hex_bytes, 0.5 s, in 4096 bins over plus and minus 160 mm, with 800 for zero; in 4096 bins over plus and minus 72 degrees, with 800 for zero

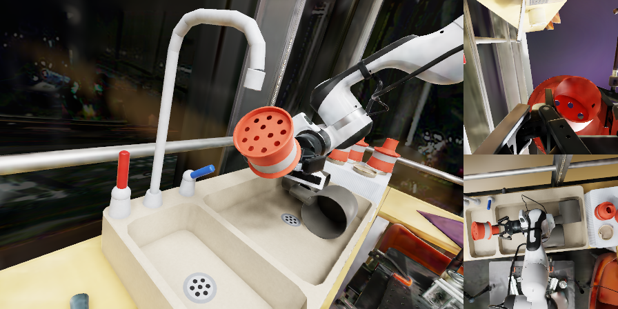R 133 155 429, -62 11 -78, 77 -12 -63, 46. Camera 428, 8 34 94, 97 -23 0

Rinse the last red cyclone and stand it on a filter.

8F394815F7F4AFA8BCF03
